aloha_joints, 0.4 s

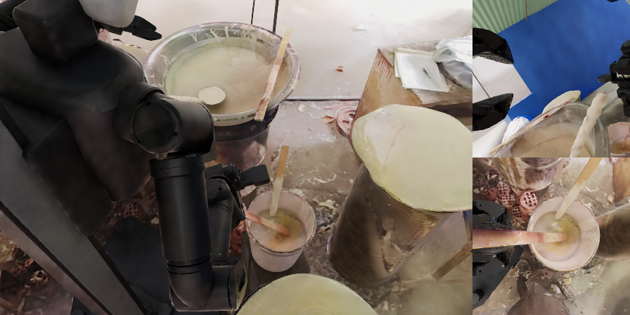R joints 38 -25 10 -126 -82 9 -70, 200 -266 715, 23 -18 -96, -79 -60 -7, 27. L joints -23 66 -17 -106 -67 -54 29, 403 117 1132, 16 -98 -10, 53 17 -83, 50. Camera -321 -506 1741, 55 27 -79, 45 -89 0
[-0.400, 1.153, -0.293, -1.855, -1.176, -0.947, 0.498, 0.54, 0.660, -0.445, 0.182, -2.206, -1.425, 0.152, -1.220, 0.30]

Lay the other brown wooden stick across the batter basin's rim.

[-0.459, 1.126, -0.330, -1.831, -1.163, -0.992, 0.433, 0.54, 0.911, -0.434, 0.161, -2.598, -1.229, 0.175, -1.263, 0.00]
